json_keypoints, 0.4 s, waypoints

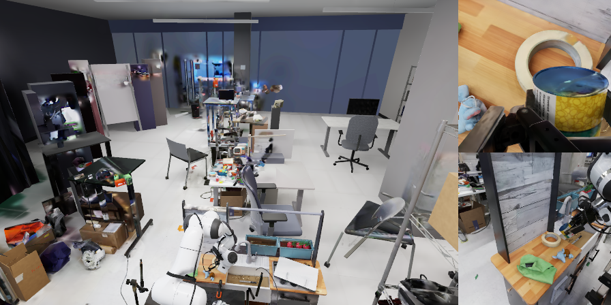R 597 -78 261, 56 31 -77, 50 -87 1, 64. Camera -661 -335 1710, 91 15 -40, 16 -99 0
{"arm": {"points": [530.0, -115.8, 353.9, 575.8, -41.8, 261.2, 617.5, -114.4, 261.7]}}

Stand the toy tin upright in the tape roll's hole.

{"arm": {"points": [546.8, -106.8, 297.9, 631.0, -32.6, 250.1, 653.1, -70.9, 250.0]}}
